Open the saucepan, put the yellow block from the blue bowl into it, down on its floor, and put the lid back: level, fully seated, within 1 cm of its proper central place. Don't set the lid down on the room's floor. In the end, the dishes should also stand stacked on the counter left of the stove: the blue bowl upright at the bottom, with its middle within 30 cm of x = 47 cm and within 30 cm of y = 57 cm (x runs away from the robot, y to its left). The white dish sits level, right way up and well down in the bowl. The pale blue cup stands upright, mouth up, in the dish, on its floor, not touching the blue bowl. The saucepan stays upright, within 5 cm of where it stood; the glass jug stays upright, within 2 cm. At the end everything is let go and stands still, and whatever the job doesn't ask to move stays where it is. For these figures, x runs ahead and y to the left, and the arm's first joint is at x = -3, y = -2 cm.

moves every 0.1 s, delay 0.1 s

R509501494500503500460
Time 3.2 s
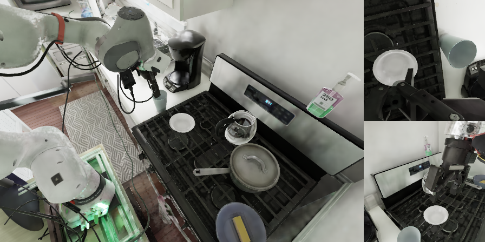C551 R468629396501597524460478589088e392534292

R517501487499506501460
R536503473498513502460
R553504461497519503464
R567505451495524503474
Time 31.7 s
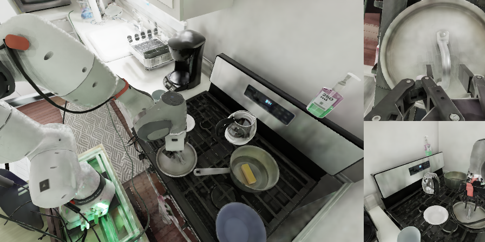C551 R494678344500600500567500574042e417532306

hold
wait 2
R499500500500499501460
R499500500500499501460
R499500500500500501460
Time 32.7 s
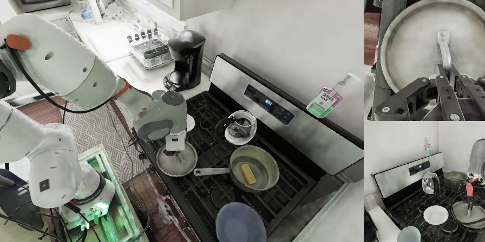C551 R494678344500600500566500575012e418532306

R499500500500500501488
hold
hold
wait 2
R499490500
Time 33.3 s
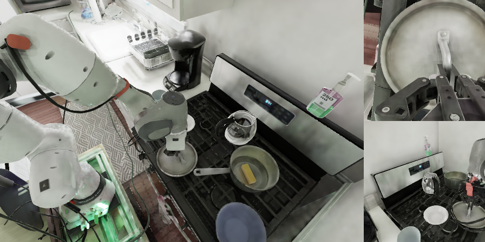C551 R494678344499600500566500575012e417532306

R499479500
R499456500
R500434500
R501412501501501497490
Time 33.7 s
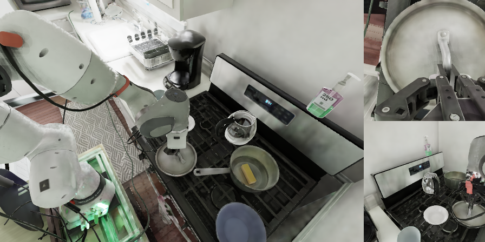C551 R494674344496600498566504575012e414532305

R500399501502501496490
R508401498502500496490
R516408495502500496490
R536432488502500497490
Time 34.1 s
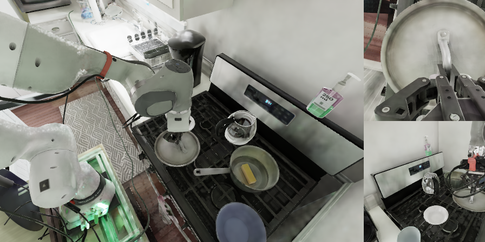C551 R496645344497600499566503575012e400532297

R555453482
R574479476
R587497473
R595509472
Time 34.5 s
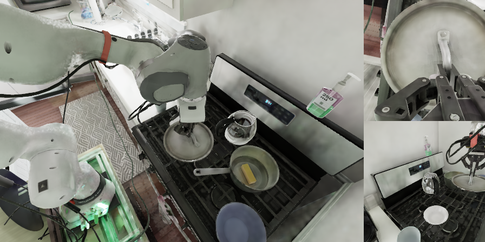C551 R512633338500600502566499575012e404533298

R600514474
R603514476
R605513478
R604511479
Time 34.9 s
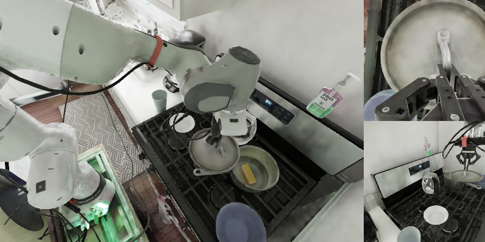C551 R538637330497600500566502575012e427534305

R603509479
R591512482
R580516485
R558524492
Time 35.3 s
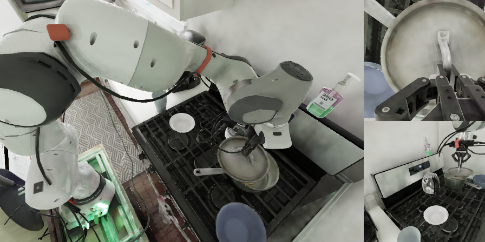C551 R561641324498600500566501575012e446541310

R540530498
R524528502
R516522503
R513514504500501496490
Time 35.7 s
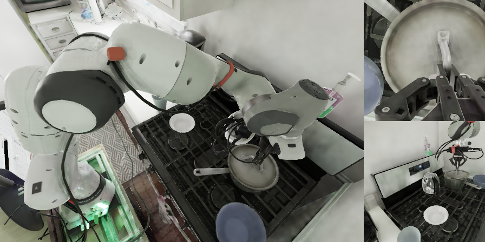C551 R570652322496600499566503575012e458548313

R512509503501501495490
R512504503501501496490
R514503504501501496490
R515503504501501496490
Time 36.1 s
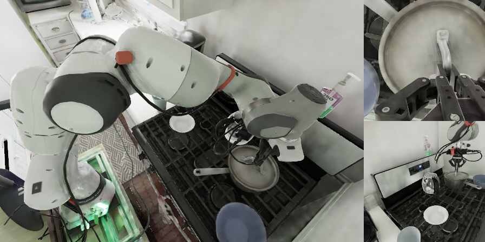C551 R572654323496600500566503575012e460550313

R516503503500501496490
R515504503500501496490
R514504503500501497490
R512506502500501497490
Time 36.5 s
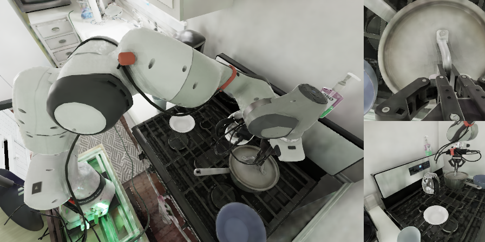C551 R573655323496600500566503575012e461550314

R510508502500501497490
R509508502500501497490
R509508502500501497490
R509508502500501497490
R509508502500501497490
R509508502500501497490
R509508502500501497490
R509508502500501497490
R509508502500501497490
R508503502500501497490
R507499502500501497490
R508499502500501497490
R509499503500501497490
R509499503500501497490
R510500503500501497490
R509502503500501497490
R509504502500501497490
R508506502500501497490
R508508502500501497490
R508508502500501497490
R508508502500501497490
R508508502500501497490
R508508502500501497490
R508508502500501497490
R508508502500501497490
R508508502500501497490
R508508502500501497490
R507503502500501497490
R507499502500501497490
R508499502500501497490
R509499502500501497490
R509499502500501497490
R510500503500501497490
R509502502500501497490
R509504502500501497490
R508506502500501497490
R508508502500501497490
R508508502500501497490
R508508502500501497490
R508508502500501497490
R508508502500501497490
R508508502500501497490
R508508502500501497490
R508508502500501497490
R508508502500501497490
R506504502500501497490
R504499501500501497490
R504496501500501497490
R503492502500501497490
R503491502500501497490
R503490502500501497490
R503490502500501497490
R503490502500501497490
R503490502500501497490
R503490502500501497490
R503490502500501497490
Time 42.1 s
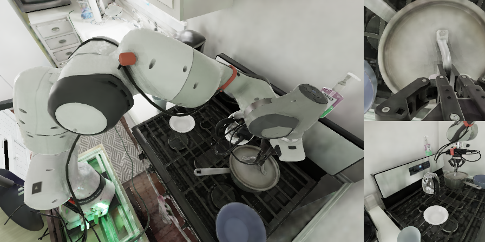C551 R573654323497600500566502575012e461550314

R502491502
R499494501
R498497501
R497500501
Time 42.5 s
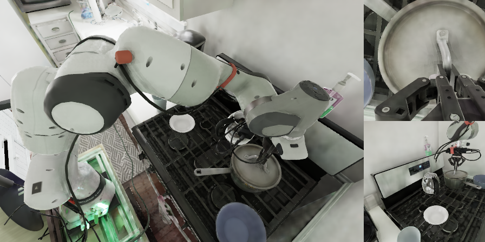C551 R575652323500600500566500575012e460550313

R496502501
R496502500
R497501499
hold
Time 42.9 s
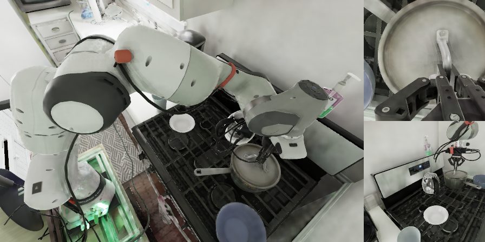C551 R574652324499600500567500575012e460549314

hold
hold
hold
hold
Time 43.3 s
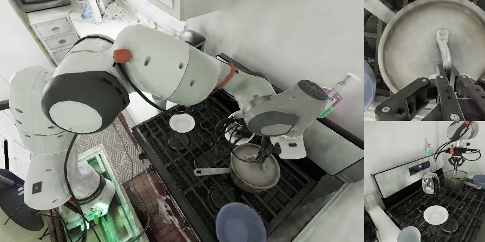C551 R574652323499600500567501575012e459549313

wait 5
R500502500501500498490
R500504499501500495490
R499505500502500495490
R497506500502500495490
R497505501502500497490
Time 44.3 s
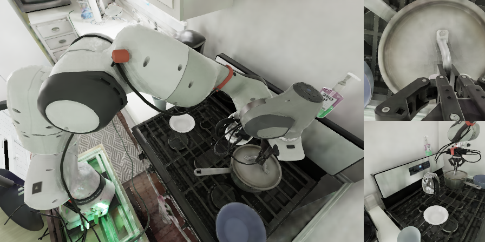C551 R575654323504600500567497574012e458548313

R497505502
R499503503
R501504503
R503504503
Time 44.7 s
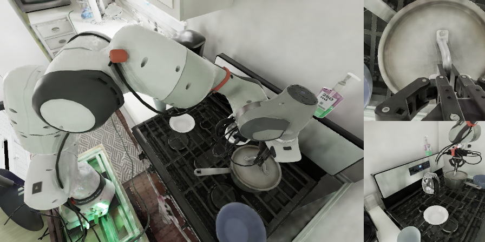C551 R574654323506600501567496574012e458548313

R504504503
R504505503
R504506503
R503508503
R501510502
R501510502
R501510502
R501509502
R501509502
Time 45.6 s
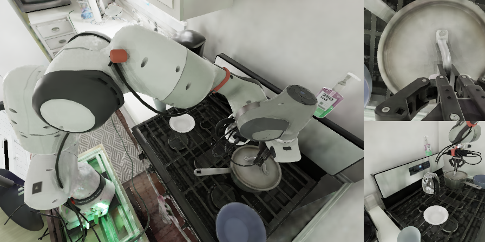C551 R574655323506600501567496574012e458548313

R501509502
R501508502
R500508502
R500508501
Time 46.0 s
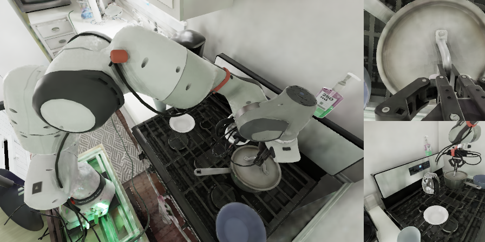C551 R575655323506600501567495574012e458548313

R500507501
R500507501
R501503503
R501499504
R501499506
R501499507
R501500508
R501500508
R501502508
R501504507
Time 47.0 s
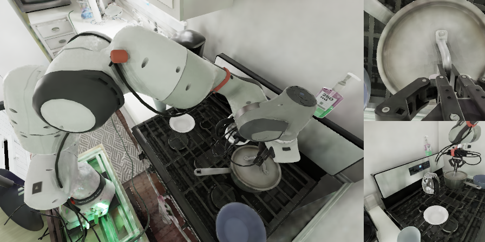C551 R574656324506600502567494574012e458548313

R502503505
R502505504
R502505504
R502505504
R502505504
R502505504
R502505504
R502505504
R502505504
R502505504
R502504504500498500524
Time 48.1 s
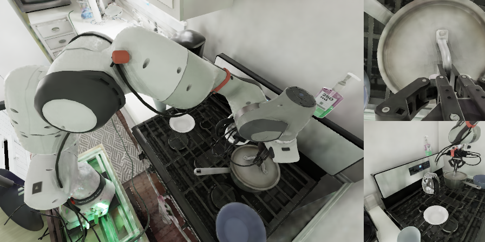C551 R574656324506600502567495574012e458548313

R501504504500498500524
R501504504500498500524
R502500504500498500515
R502486503500499500506
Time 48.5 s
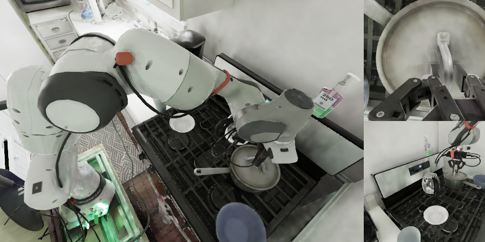C551 R574658324505600502567495574036e459549313

R502473501
R500461499501505499500
R494452497501510500500
R485457489501516501500
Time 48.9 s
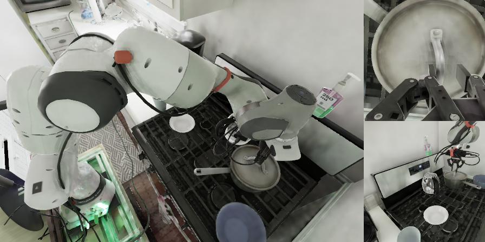C551 R576653325508600502568493573036e457548313

R477466483501520501500
R461485468501526501500
R446502456501530500500
R434513446501535499500
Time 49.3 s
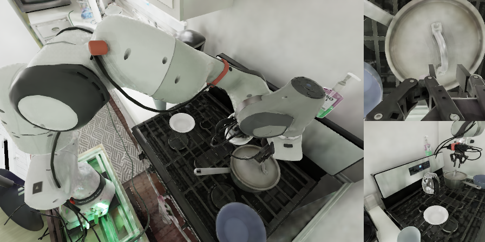C551 R571647318508600503582492557036e451543310

R427518441501537498500
R422519439501538497500
R421518440501539497500
R423516443502538497500
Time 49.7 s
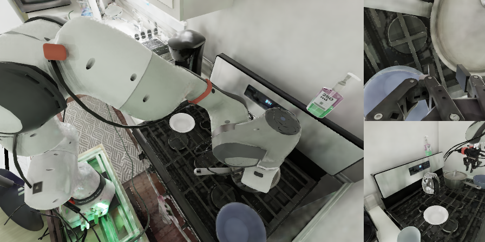C551 R555655298510599500597490523036e441538305

R426515446502537496500
R435512454502532496500
R444509461501528497500
R457504473501522497500
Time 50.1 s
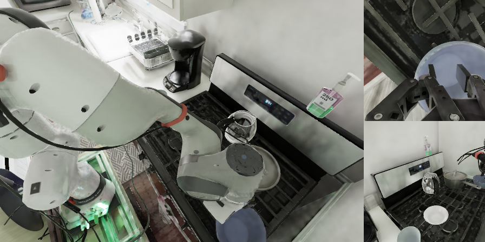C551 R537662281512599498599488489036e431535300

R468501481500517498500
R480497490500511498500
R487495495500506498500
R492494497500504499500
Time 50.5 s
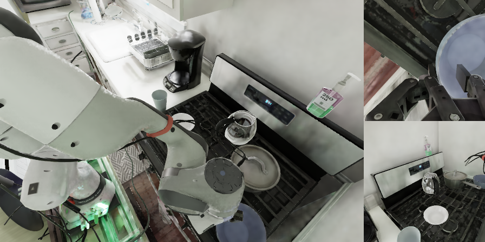C551 R531664276513599497597487478036e427534298

R494494497499503499500
R494494497499503499500
R494494497
R495494497
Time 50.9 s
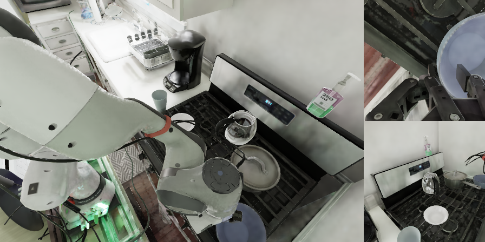C551 R530664276514599497596486476036e425533297

R496495498
R497497499
hold
hold
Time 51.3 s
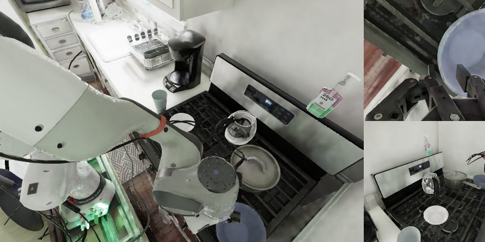C551 R529662275515599496596485475036e423533297

hold
hold
hold
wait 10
R502500500
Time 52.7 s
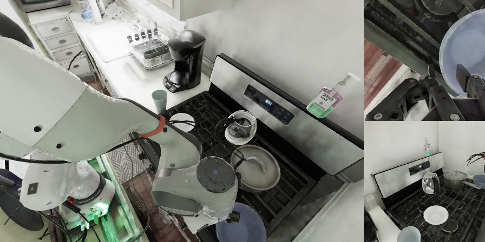C551 R529663275514599496596485475036e424533297

R502499500
R504509500
R505519500
R507531499
R510540499
R510539500
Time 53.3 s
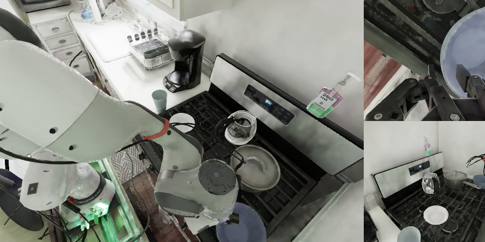C551 R529667275513599496596486474036e428534298

R509534500
R508521501
R507510501
R506502501
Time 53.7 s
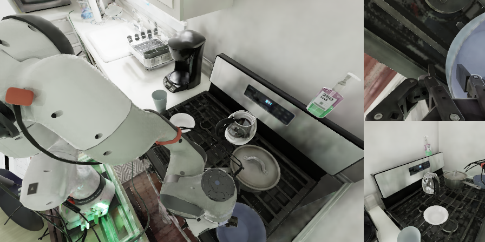C551 R531678274512599495596487474036e437536300

R505498501502498498500
R504498502502498498500
R502499502
hold
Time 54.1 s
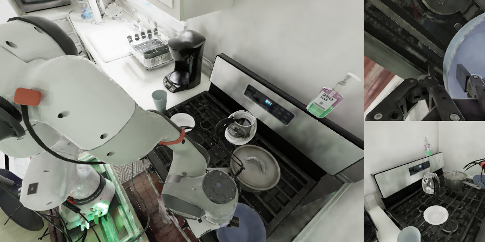C551 R532677274513599496596486475036e438537300

hold
hold
hold
hold
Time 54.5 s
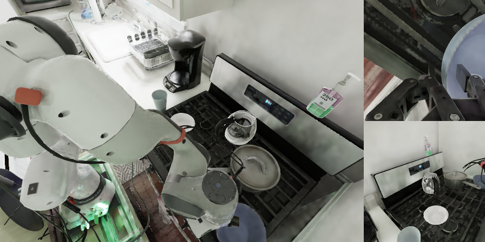C551 R532677275514599497596486475036e438537300

hold
R498500500500500500464
R499500500500500500464
R499500500500500500467
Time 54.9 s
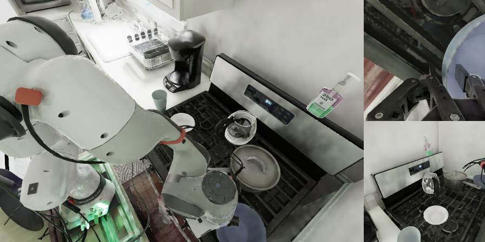C551 R532677275514599497596486475023e438537300

R499500500500500500477
R500499500500500500486
R500499500500500500494
R499500500500500500494
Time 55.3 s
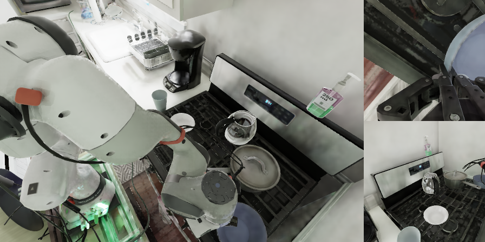C551 R532677275514599497596486475006e437536300

R499500500500500500494
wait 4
R499489500
R499478500
R499454500500493500494
R498432500500487500494
R496412504500479500494
R494401507501472500494
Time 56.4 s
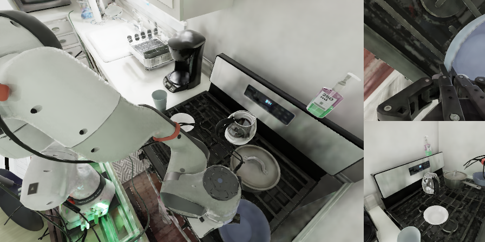C551 R533668275514599498598485484006e430535298

R485410522500468500494
R477424536500466501494
R467451556499466501494
R461472570499466501494
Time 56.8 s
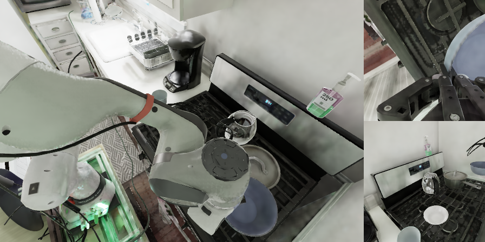C551 R529641285515599505597485519006e409532294

R456489579498467501494
R453497581498468501494
R452499579498469500494
R453498577498470499494
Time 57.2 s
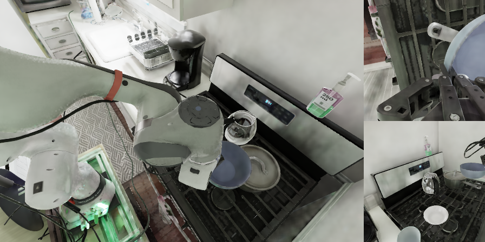C551 R516641311512599509585485551006e397534291

R454497577499470499494
R455496577499471500494
R455496578500471500494
R457497579500471500494
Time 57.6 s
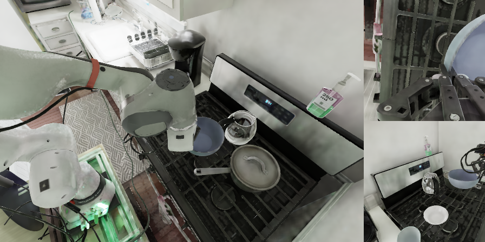C551 R503642333510599511568485572006e391535288

R458498579500471500494
R459498579500471500494
R461498580500471500494
R463499581499470500494
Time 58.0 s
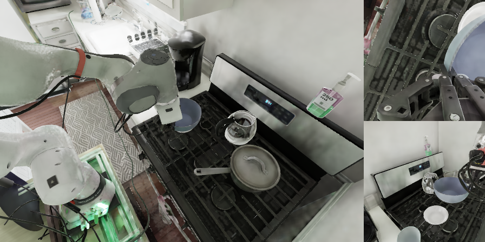C551 R486642360505599514538485591006e392535285

R466501582499470500494
R470501585499471500494
R472502588499471500494
R472503590499471501494
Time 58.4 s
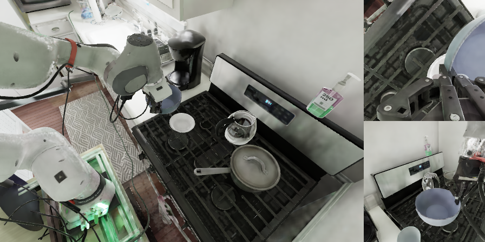C551 R472643383502599515508485599006e398534289

R472504592499471501494
R472504593499470501494
R472505595499470501494
R471505596499470501494
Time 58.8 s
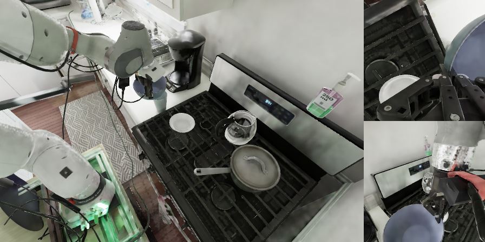C551 R460644404498599515480485597006e406532300

R471506597500471501494
R470506597500471502494
R470514595499469502494
R471521592498467502494
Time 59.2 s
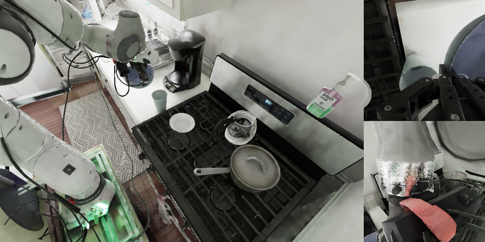C551 R448645429494599514451485586006e414533317

R478542576498466502494
R485559562497465501494
R496573541497468500494
R503579529498470499494
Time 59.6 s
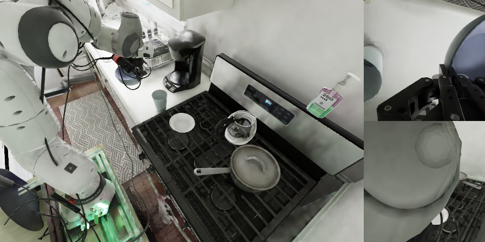C551 R437659449488599509422485561006e422541338

R506570520500477499494
R506559515500482500494
R506542513501489500494
R506530512501493499494
